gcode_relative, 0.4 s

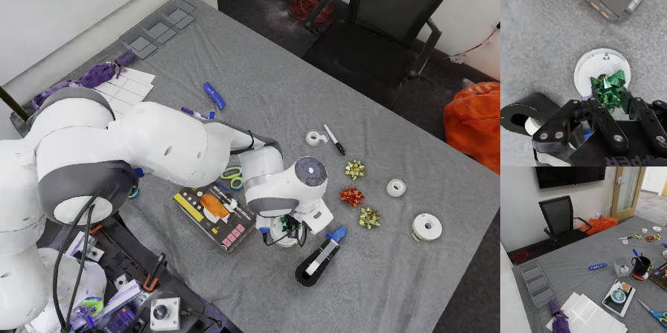R 505 -334 79, -2 1 -100, 84 54 -1, 35. Camera 193 -443 1052, 35 29 -89, 64 -77 0

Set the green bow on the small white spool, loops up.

G91 G1 X-1.4 Y1.7 Z-10.5 A0.0 B0.0 C0.0 S0.0
